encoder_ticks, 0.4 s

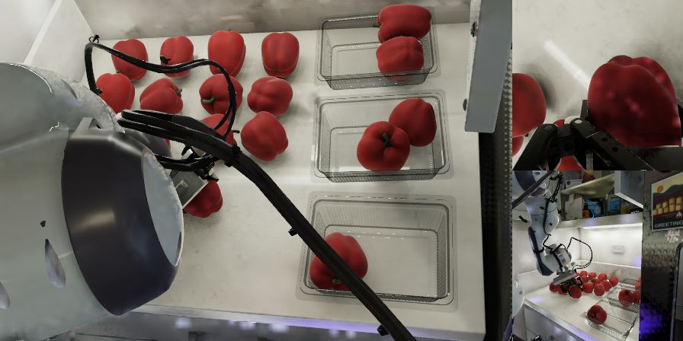R joints -2 6 14 -142 -54 152 27, 501 81 41, 30 -29 -91, -47 78 -41, 74. Camera -34 -200 848, 57 18 -80, 1 -98 -21
2031,2120,2212,428,1429,3773,2359,74

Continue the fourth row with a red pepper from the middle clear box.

2033,2157,2210,453,1400,3782,2394,87
